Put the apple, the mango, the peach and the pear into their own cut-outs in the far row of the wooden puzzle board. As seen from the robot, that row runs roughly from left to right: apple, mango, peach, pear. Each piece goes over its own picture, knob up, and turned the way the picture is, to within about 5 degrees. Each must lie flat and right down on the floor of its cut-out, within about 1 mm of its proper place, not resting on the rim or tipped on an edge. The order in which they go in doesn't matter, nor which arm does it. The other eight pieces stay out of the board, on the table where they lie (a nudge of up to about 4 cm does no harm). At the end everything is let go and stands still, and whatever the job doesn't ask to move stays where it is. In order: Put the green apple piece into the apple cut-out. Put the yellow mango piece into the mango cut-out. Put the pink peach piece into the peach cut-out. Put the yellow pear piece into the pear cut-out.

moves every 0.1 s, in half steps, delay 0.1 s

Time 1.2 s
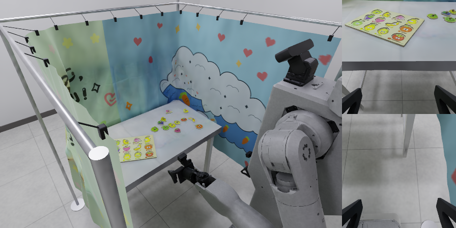C534 R631772476461577550579499562089e709685368 L509714438442538572578499563089e614699318 E500542

R592600356474498478500e526452456
R579578369477498481500e520458462
R566560388480498486500e517464470
R553540417485500490500e513472477
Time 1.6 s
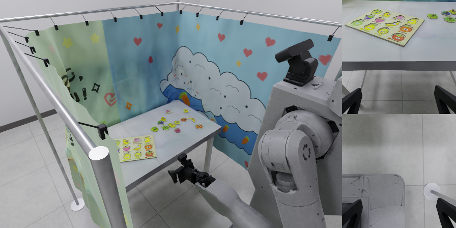C534 R648791450472589535578500563089e714677360 L509714438442538572578499563089e614699318 E500542

R533522450492500494500e509484486
R511508478e504492495
R495500496
R492496504
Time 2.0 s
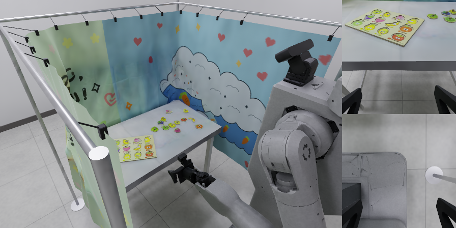C534 R655796439476593529578500563089e715673357 L509714438442538572578499563089e614699318 E500542

R493496505
R495496503
R495498503
R497498503
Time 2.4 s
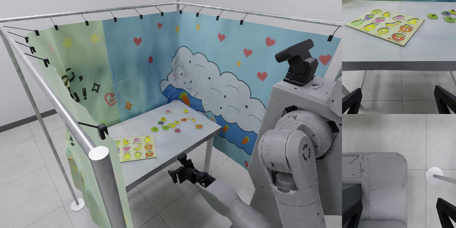C534 R655795440476592530578500563089e715673357 L509714438442538572578499563089e614699318 E500542

hold
B505501496
B510502493
B515504490
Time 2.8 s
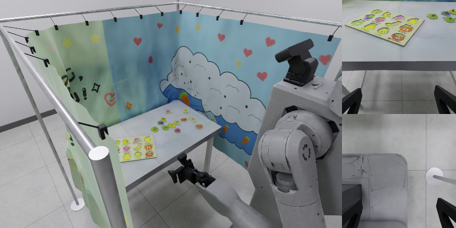C534 R654795440476592530578500563089e715673357 L509714438442538572578499563089e613699319 E500542

B518505489
B519506488
B519506488
B519506487
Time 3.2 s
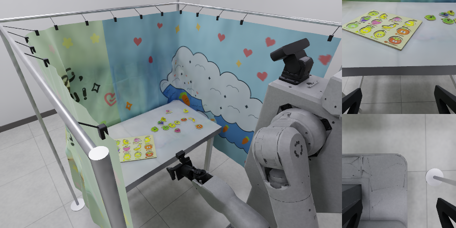C534 R652795442477592530579500561089e711673358 L507714443444538573579499561089e609699321 E500542

B519506488
B519506488
B520506488
B520506488
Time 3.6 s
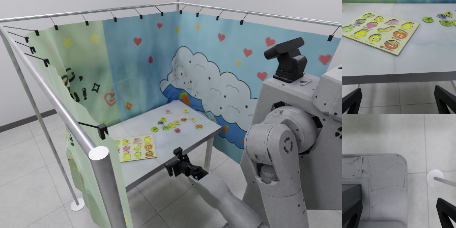C534 R650795444477592531581500559089e706673359 L504714449446538575581499559089e603699325 E500542

B520506487
B520506488
B519506488
B519506488
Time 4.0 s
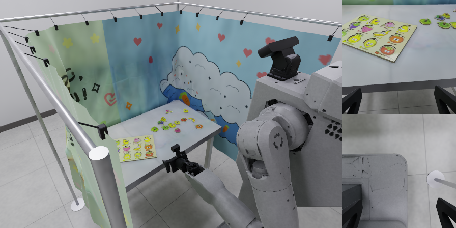C534 R647795447478592532582500557089e701673359 L502714455448538576582499557089e597699328 E500542

B519506488
B519506488
B519506488
B519506488
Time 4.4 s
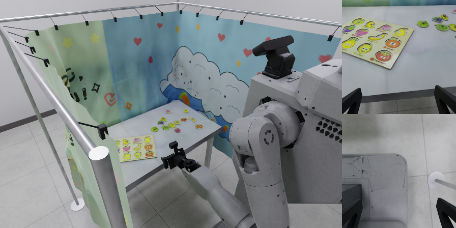C534 R644795449479592532584500555089e696673360 L499714461450538578584499555089e592699332 E500542

B520506488
B520506488
B520506488
B519506488
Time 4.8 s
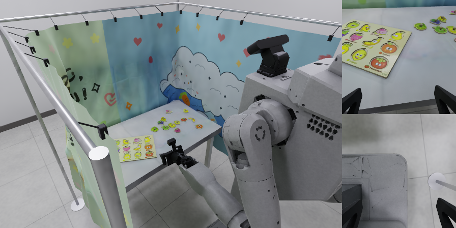C534 R642795451480592533585500552089e692673362 L497714468452538579585499553089e586699336 E500542

B519506488
B519506488
B519506488
B519506488
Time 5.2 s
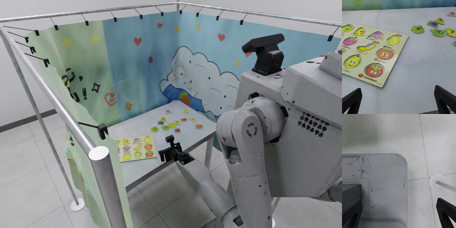C534 R639795454481592533586500550089e687673363 L495714474454538580586499550089e581699340 E500542

B519506488
B519506488
B520506488
B520506488
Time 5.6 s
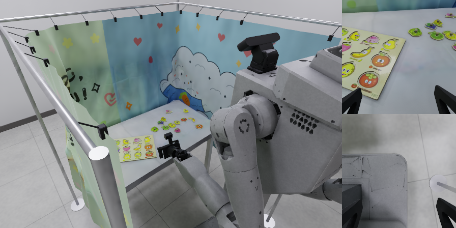C534 R637795456482592534588500548089e682673364 L494714480456538581588499548089e576699344 E500542

B520506488
B519506488
B519506488
B519506488
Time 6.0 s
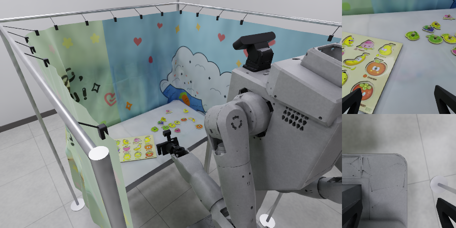C534 R635795459483592534589500546089e677673366 L492714487458538582589499546089e570699348 E500542

B519506488
B519506488
B519506488
B519506488
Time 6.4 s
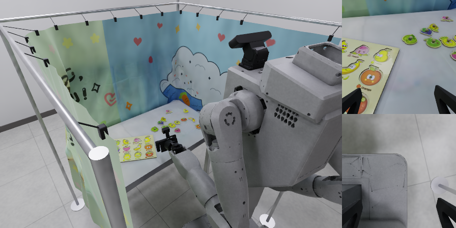C534 R633795462483592535590500543089e673673367 L491714493460538584590499543089e565699353 E500542

B519506488
B519506488
B519506488
B520506488
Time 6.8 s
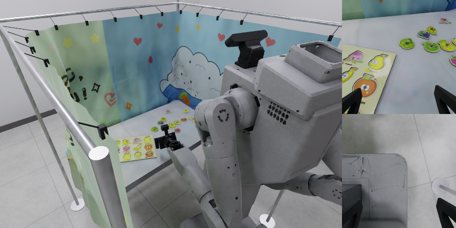C534 R631795464484592535591500541089e668673369 L489714499463538585591499541089e560699357 E500542

B520506488
B520507488
B519507488
B519506488
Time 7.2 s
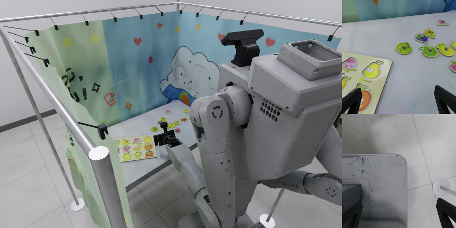C534 R628795467485592536592500539089e664673371 L488714506465538585592499539089e556699362 E500542

B519506488
B519506488
B519506488
B519506488
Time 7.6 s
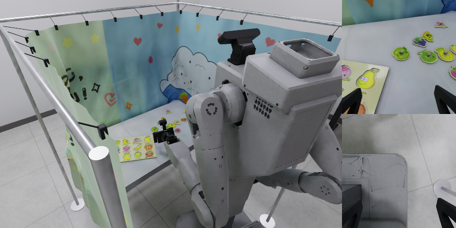C534 R626795470486592536593500536089e659673373 L487714512467538586593499536089e551699367 E500542

B519506488
B519506488
B520505488
B520505488
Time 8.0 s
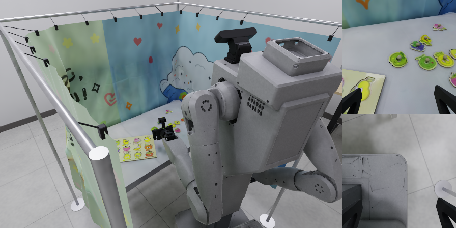C534 R624795473487592536594500534089e654673375 L486714519469538587594499534089e546699371 E500542

B520505488
B520505488
B520505488
B519505488
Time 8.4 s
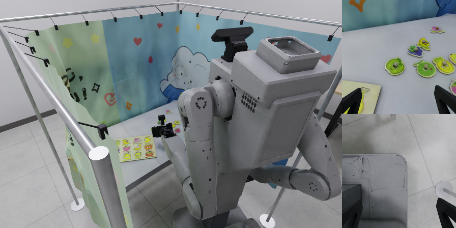C534 R622795476488592537595500531089e650673377 L485714525472538588595499531089e541699376 E500542

B519504488
B519504488
B520504488
B520505488
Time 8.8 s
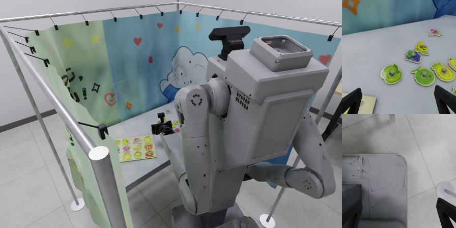C534 R620795479489592537596500529089e645673379 L485714532474538589596499529089e537699381 E500542

B520505488
B520505488
B520505488
B520504488
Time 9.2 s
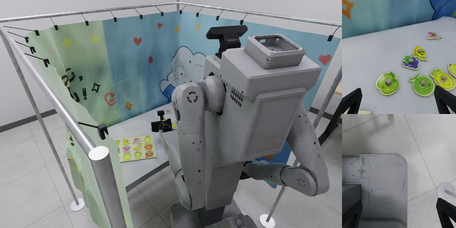C534 R619795482490592537597500526089e641673382 L485714538476538589596499526089e533699387 E500542

B520504488
B520504488
B520505488
B519505488
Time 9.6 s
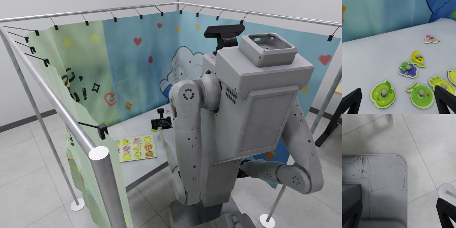C534 R617795485491592537597500524089e637673384 L485714545479538590597499524089e529699392 E500542

B519505488
B519505488
B520505488
B520505488
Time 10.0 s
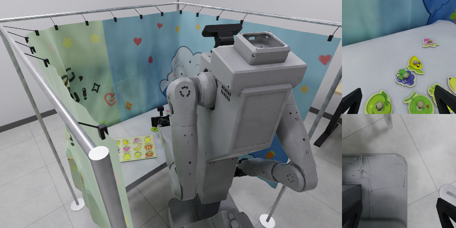C534 R615795488492592538598500521089e632673387 L485714551481538590598499521089e525699397 E500542

B520505488
B520504488
B520504488
B520504488
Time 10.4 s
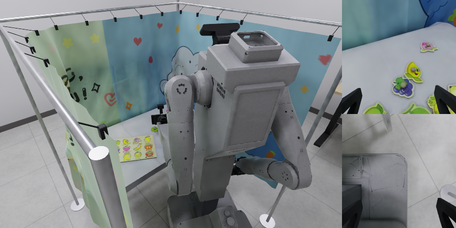C534 R614795491493592538598500519089e628673389 L485714558483538591598499519089e521699403 E500542

B520505488
B520505488
B520505488
B520505488
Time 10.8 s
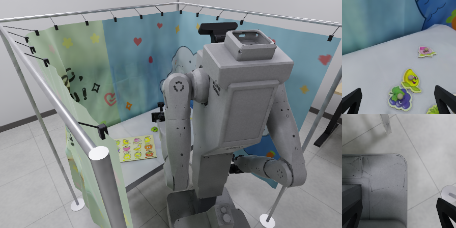C534 R612795494494592538599500516089e624673392 L485714564486538591599499516089e517699409 E500542

B519505488
B519505488
B519505488
B520505488
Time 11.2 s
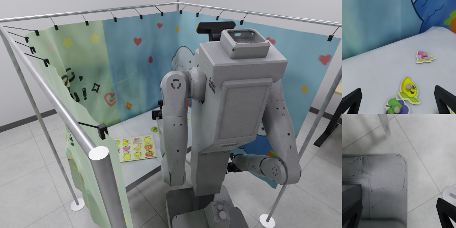C534 R611795497495592538599500513089e620673395 L486714571488538592599499513089e513699414 E500542

B520505488
B515503491
B510502495
B506501498
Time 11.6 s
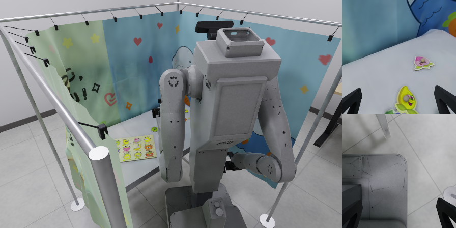C534 R610795500496592538599500511089e617673398 L486714577490538592599499511089e510699419 E500542

hold
hold
hold
E587632
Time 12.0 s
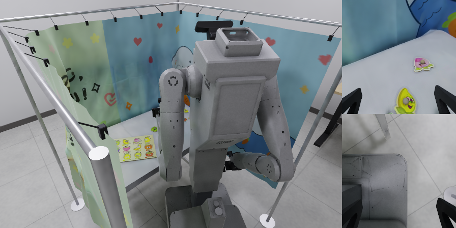C534 R610795501496592538599500511089e616673399 L486714578491538592599499511089e510699421 E502545

E587633
E554592
E508524
hold
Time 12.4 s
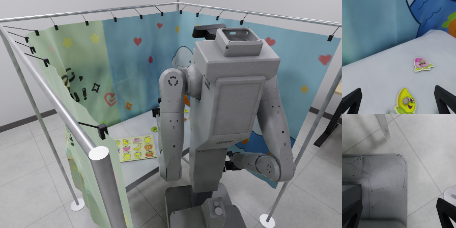C534 R610795501496592538599500511089e616673399 L486714578491538592599499511089e510699421 E517569

hold
L500500500494506489460
L503500499490512478460
L499496502488514473460
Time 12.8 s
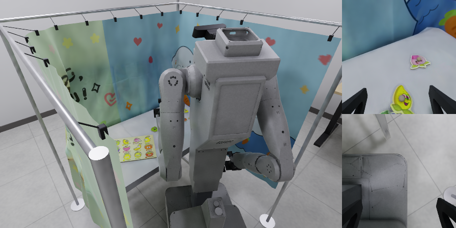C534 R610795501496592538599500511089e616673399 L488716577496542591599493508065e509699421 E517569

L498488504488516473477
L500488504485518474493
L500490504485518476500e441510529
L500490504485522476500e423510531
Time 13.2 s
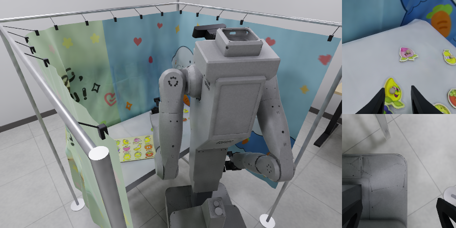C534 R610795501496592538599500511089e616673399 L488715577515550585596473499032e503701425 E517569

L498492504482526477500
L490496502480526485500
L496494505481526487500e368486531
L497494503484528493500e312458524
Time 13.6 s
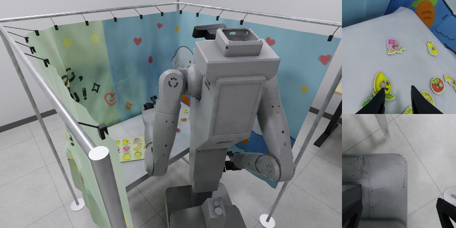C534 R610795501496592538599500511089e616673399 L488713577536556575590458488032e489702431 E517569

L498498499479534493500e276434528
L493502497475542498500e245408547
L493498497471548500500e224380571
L491496496469556506500e207352594
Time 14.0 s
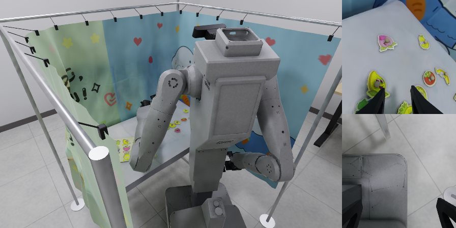C534 R610795501496592538599500511089e616673399 L489713577547558567586454480032e469697434 E517569

L487498494465562511500e198322616
L482496492465566520500e197298637
L478496490464568528500e204276656
L470496489465570539500e216260668
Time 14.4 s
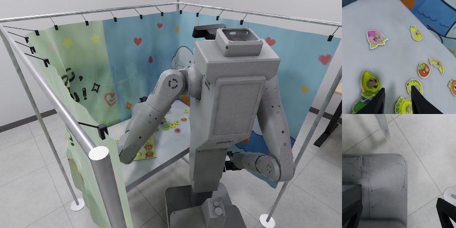C534 R610795501496592538599500511089e616673399 L492712578555562555583453470032e449690441 E517569

L463496486468572547500e234248678
L452496485470568557500e253242677
L442496483475566566500e276238675
L431496483479560572500e299240667
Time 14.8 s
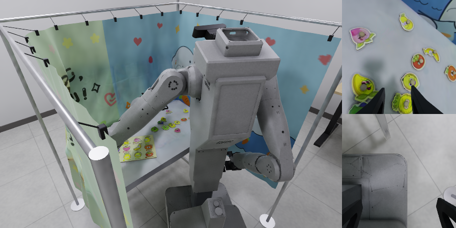C534 R610795501496592538599500511089e616673399 L497712578560569541579457456032e432679452 E517569

L420496482484554576500e322246655
L411498483489548578500e343252643
L405500482493542580500e360258633
L401500482497538582500e376264622
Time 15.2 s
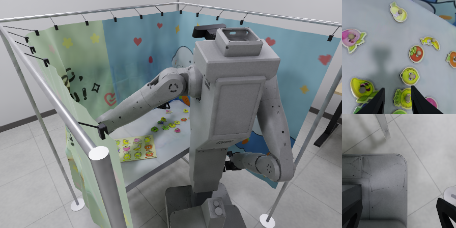C534 R610795501496592538599500511089e616673399 L500711579557576531576466445032e421667465 E517569

L396498483500534583500e387268616
L394498482502532584500e399270611
L394494482505530583500e407272607
L393496481502526580500e415270609
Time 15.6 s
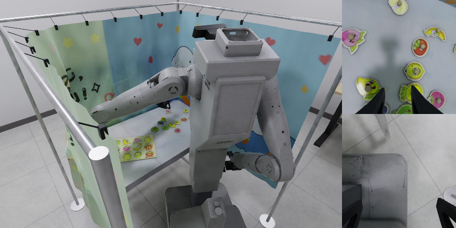C534 R610795501496592538599500511089e616673399 L500712579550583526574475438032e415658474 E517569

L388496481498524578500e420266611
L385496482495520576500e428262615
L384496481493518576500e434256620
L379496482489516574500e443246630
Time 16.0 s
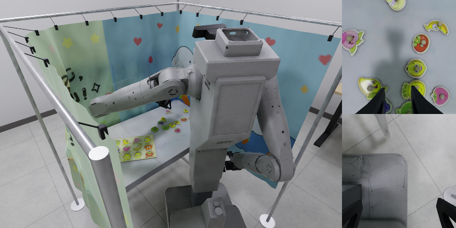C534 R610795501496592538599500511089e616673399 L502711579544586523572481433032e412652481 E517569

L375496482487514575500e448242632
L372498483486512572500e456242629
L368496481482510575500e464240626
L365500484484508572500e470242622
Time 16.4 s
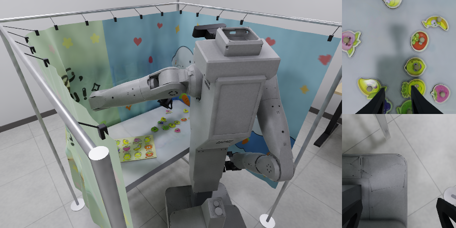C534 R610796501496592538599500511089e616672399 L504711578541589520570484430032e410645487 E517569

R500490504 L361508487480508574500e478254619
R498492504 L361524489483506569500e485274618
L361538489482504566500e491294614
L364550490479504567500e499314611
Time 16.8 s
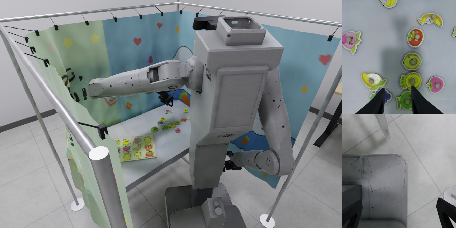C534 R610795501496592538599500511089e615668404 L503704577535592517568488428032e409630493 E517569

L367558494481504562500e507334608
L378562499483504558500e512354606
R500504500 L386564500482504555500e519374600
R500504500 L397564505485502548500e524394594
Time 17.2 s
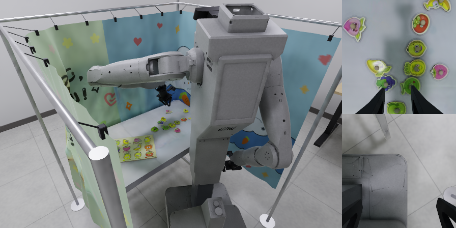C534 R610794501496592538599500511089e615662409 L498703575524596512569492428032e410615500 E517569

R500504500 L414554508484504546500e528412585
R500506500 L433542512490504533500e531430573
R500506500 L465514520493502521500e530448555
R500504500 L497482523495502511500
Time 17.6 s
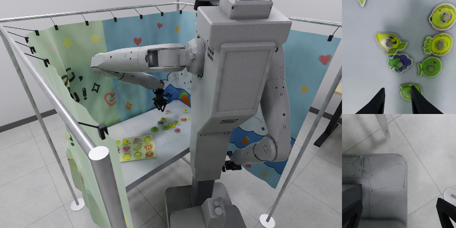C534 R609795501496592538599500511089e614657414 L486713574504600503569499427032e413603510 E517569

L506482507496502505500
R500504500 L504486500496502505500
R501510498e493468560 L499496493491502509500e526466520
R500510496e493464571 L498500490491502509500e531462524
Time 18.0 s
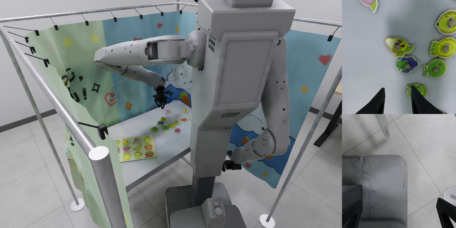C534 R609794501496592538599500511089e613653420 L486711578501600503568501427032e417598515 E517569

R498500505e491458575 L503492493492502508500e534460526
R499498506e492458577 L503492497491502509500e536460527
Re490458583 L501494498492502508500e539460526
R498502495e490456587 L501494498492502508500e539460526
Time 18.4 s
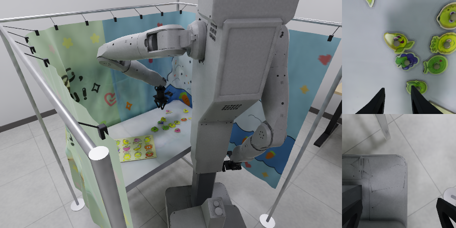C534 R609795501496592539599500511089e612649428 L486711577498600499567501426032e421594518 E517569

R498502495e488456595 L501492498491502509500e540460524
Re489458604 L502494496492502508500e542462523
R498502504e490458618 L502492496491502511500e543462521
R499502506e493468595 L498496490491506509500e530472511
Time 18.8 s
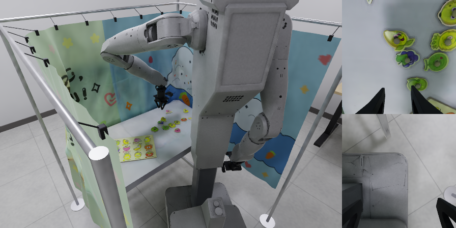C534 R609795500496592538599500511089e611644438 L485711577494600496567501426032e425590521 E517569

Re497478571 L493498486495512507500e516480503
L486502478499520502500
R508506497 L479508473501524498500
R507512484 L470516465502526496500
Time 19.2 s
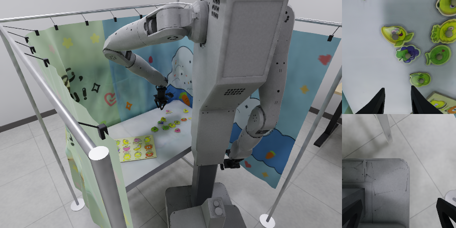C534 R607793504495592539599501511089e610640447 L484711575491600496558501419032e428587521 E517569

R505510489 L466520459502530495500
R503504499 L467522457502532495500
R499500506 L467522457501532494500
R499498508 L468524459501530494500
